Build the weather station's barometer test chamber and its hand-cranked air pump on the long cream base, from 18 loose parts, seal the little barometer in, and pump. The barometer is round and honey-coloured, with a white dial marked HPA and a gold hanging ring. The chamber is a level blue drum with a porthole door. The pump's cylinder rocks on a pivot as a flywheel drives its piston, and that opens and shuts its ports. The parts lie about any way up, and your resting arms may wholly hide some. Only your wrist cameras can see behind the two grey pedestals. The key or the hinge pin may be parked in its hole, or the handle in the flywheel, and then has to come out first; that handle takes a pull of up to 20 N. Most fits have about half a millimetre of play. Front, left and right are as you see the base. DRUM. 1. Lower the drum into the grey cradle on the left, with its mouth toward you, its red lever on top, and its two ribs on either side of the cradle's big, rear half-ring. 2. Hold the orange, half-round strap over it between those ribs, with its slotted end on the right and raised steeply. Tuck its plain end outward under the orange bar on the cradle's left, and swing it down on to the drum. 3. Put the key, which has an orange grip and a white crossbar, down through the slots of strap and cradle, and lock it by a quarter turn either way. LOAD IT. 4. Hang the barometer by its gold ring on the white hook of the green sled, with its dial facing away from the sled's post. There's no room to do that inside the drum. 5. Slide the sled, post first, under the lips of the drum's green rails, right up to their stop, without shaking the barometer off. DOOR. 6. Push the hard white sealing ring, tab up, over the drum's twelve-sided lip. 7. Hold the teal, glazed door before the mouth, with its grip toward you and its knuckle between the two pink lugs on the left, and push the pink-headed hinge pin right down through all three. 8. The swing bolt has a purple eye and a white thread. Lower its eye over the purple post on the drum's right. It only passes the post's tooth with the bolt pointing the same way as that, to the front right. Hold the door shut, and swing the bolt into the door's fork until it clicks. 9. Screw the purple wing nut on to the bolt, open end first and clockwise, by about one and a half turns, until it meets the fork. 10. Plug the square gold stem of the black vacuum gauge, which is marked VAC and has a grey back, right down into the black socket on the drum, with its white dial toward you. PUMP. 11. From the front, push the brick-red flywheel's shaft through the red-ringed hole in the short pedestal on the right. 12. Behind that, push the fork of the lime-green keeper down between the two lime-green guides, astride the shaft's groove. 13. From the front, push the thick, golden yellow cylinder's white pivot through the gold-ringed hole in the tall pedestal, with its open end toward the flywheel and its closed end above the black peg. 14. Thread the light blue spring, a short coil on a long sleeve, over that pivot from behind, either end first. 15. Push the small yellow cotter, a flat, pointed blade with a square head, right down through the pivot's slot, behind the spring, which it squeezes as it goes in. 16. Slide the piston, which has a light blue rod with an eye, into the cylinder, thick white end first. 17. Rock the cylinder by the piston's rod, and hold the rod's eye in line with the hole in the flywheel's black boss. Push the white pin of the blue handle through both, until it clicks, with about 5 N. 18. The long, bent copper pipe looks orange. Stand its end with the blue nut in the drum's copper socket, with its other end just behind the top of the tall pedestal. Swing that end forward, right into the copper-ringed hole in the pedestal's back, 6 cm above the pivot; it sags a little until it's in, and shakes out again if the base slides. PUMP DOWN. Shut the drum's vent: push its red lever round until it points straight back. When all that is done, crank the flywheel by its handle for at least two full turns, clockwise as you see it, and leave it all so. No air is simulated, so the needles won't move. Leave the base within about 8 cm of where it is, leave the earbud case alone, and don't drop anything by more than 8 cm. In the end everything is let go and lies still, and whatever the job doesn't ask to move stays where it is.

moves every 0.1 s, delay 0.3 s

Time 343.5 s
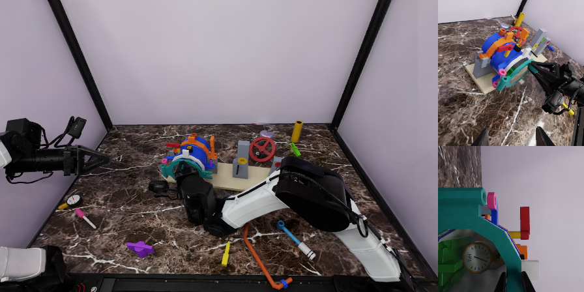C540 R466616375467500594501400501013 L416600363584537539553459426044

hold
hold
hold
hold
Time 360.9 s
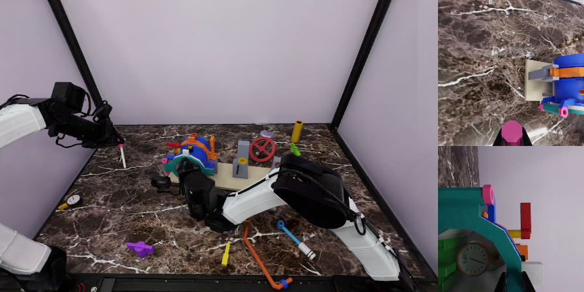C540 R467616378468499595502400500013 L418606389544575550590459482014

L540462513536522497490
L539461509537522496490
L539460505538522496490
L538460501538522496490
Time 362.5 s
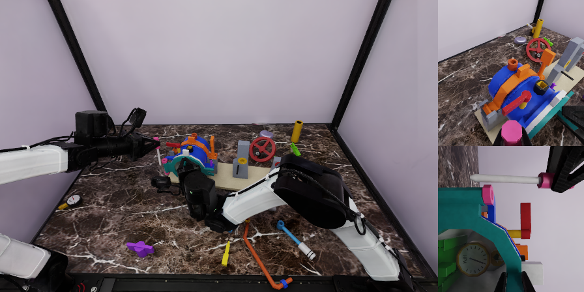C540 R467616378468499595502400500013 L447605386575537554562488422014

L513465493518508496490
L513466494516508495490
L512466494515508495490
L512466494514507495490
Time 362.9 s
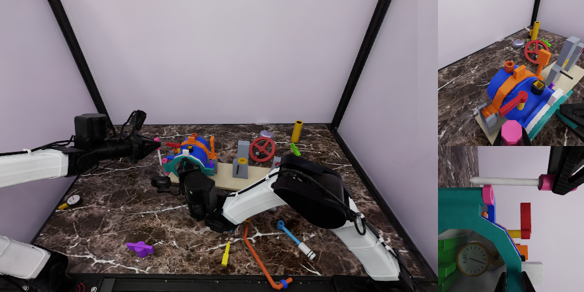C540 R467616378468499595502400500013 L447605386576534555560494420014

L512466494514507495490
L512466494514507495490
L511467495513507495490
L511469495511506495490
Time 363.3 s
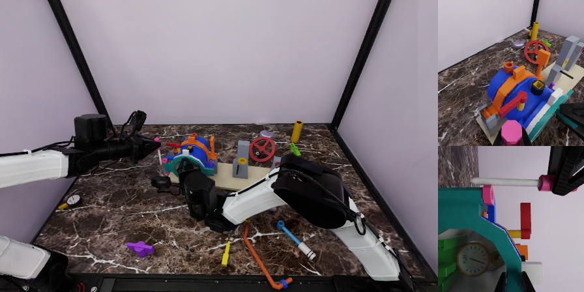C540 R467616378468499595502400500013 L447605386576534555560495420014

L510474496509506495490
L510480496506506495490
L509484497504505496490
L500496502
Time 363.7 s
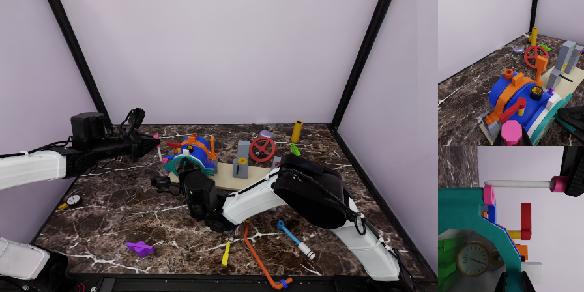C540 R467616378468499595502400500013 L448601386577529556559501419014

L486505514497492502490
L485508515496491503490
L485509515497491503490
L487511513496491503490
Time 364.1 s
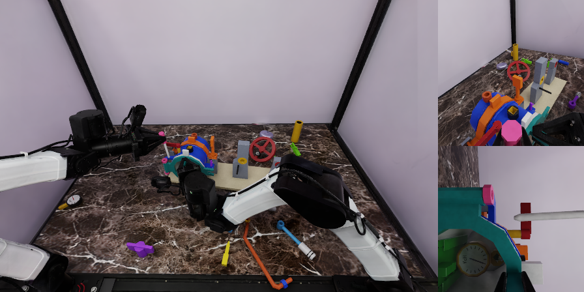C540 R467616378468499595502400500013 L455594381586520547547503412014

L491512509496493503490
L495511505496496502490
L498508503497498502490
L499506502
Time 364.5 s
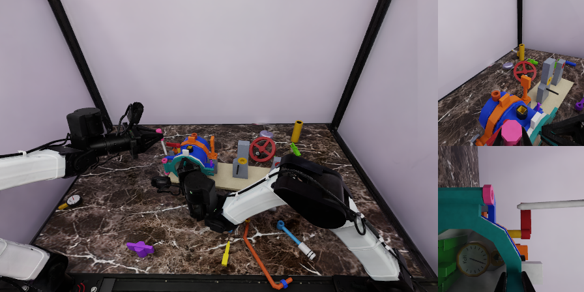C540 R467616378468499595502400500013 L452595383583522552553503415014

L501504501
hold
hold
L501497499
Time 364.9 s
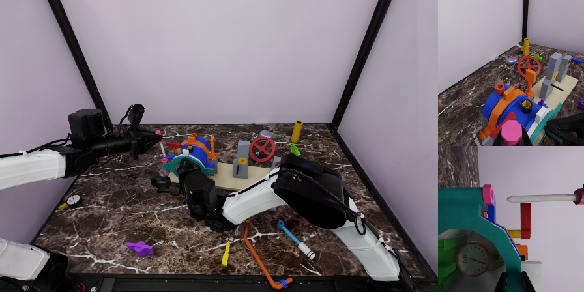C540 R467616378468499595502400500013 L451597384581524553554501416014

L501497499
L501497499
L501498499
L501498499
L501499499
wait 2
L500501499
L498504499499501501490
L498505499
L497506500
L497507500499502502490
L497508500499502502490
L498508499499502502490
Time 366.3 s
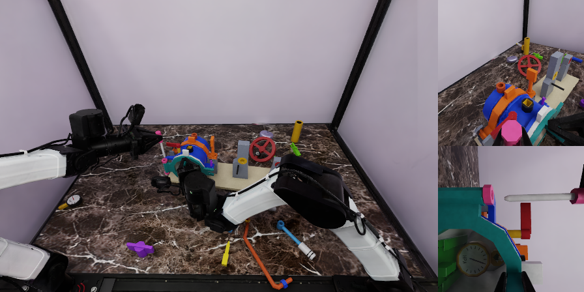C540 R467616378468499595502400500013 L451597384581525553554501416014

L500506499
L500505498
L500505499
L500505499
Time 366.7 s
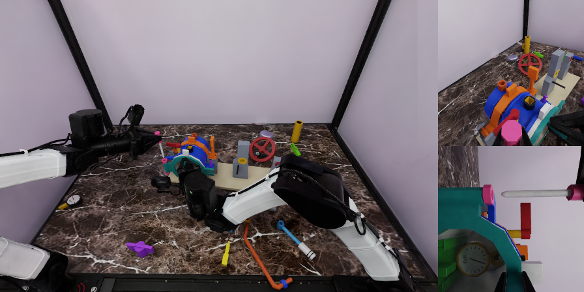C540 R467616378468499595502400500013 L450598385581525553554502416014

L500505499
L500503499
hold
hold
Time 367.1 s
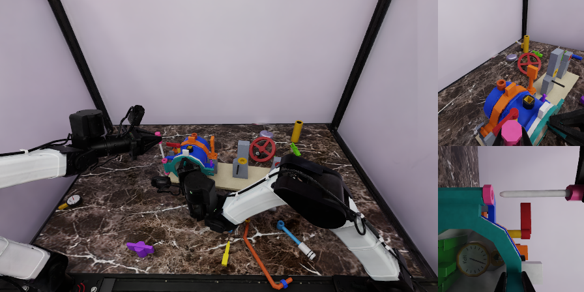C540 R467616378468499595502400500013 L450598385582526552553502415014

hold
hold
L501501499
L503502498499501500490
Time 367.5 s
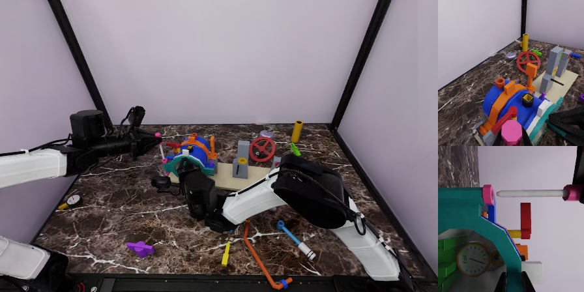C540 R467616378468499595502400500013 L450599384582527551553501415014

L503502498
L503502498
L503502498
L503502498
L503502498
L502502499
hold
hold
L500502500
L500502500
L500503500
L500502499
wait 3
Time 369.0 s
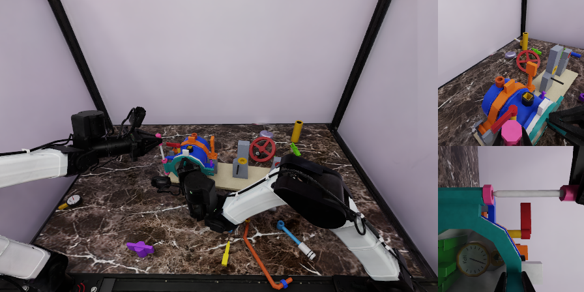C540 R467616378468499595502400500013 L450600384582527551553501415014

L500504499
L500506499
L500506499
L500506499
L500505499
L500504499
L500504499
L500502500
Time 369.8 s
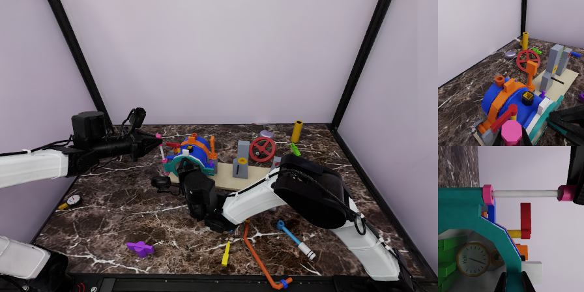C540 R467616378468499595502400500013 L450600384582527551553501415014

hold
hold
L500501501501500500490
L500502501502500500490
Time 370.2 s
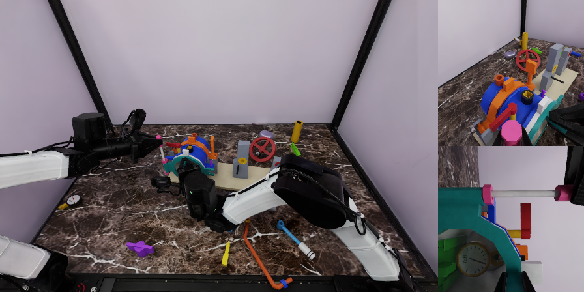C540 R467616378468499595502400500013 L450601384582527551552501415014

L500504501
L500505501
L500505502
L500504502
L500506502
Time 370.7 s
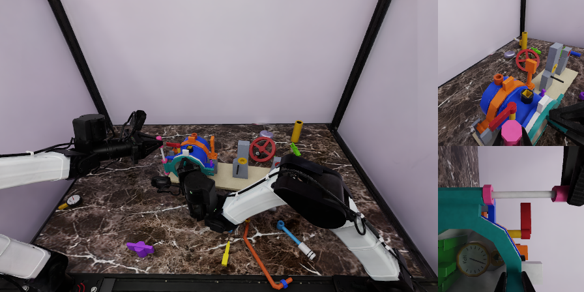C540 R467616378468499595502400500013 L450603384582526551552501415014

L500508502
L499509503
L498511504500498500490
L498513504
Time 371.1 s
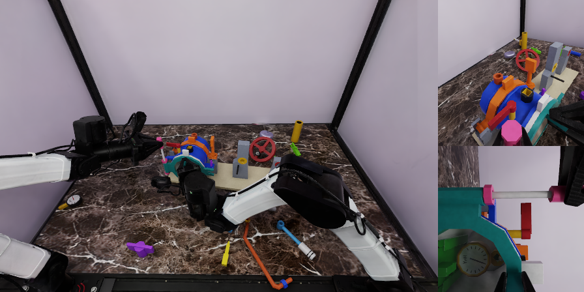C540 R467616378468499595502400500013 L450603384582525551552502415014

L498515505
L498517505498498501490
L497520505497497502490
L497522505496497502490
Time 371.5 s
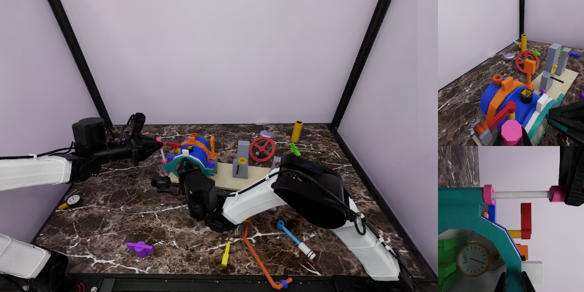C540 R467616378468499595502400500013 L450603384583522551551504414014

L497523505495497503490
L497525505494497503490
L496527505494496503490
L495529505493496504490
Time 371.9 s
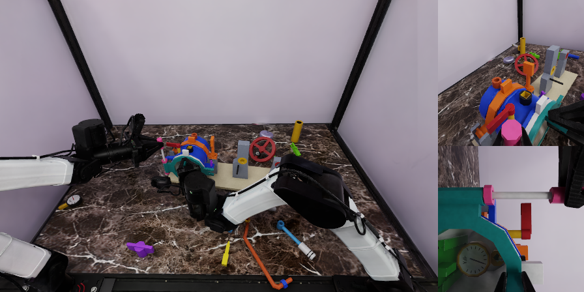C540 R467616378467499595502400500013 L451603384584520550550505414014

L495532505493496504490
L495534505492495504490
L495536505491495505490
L494538505490494505490
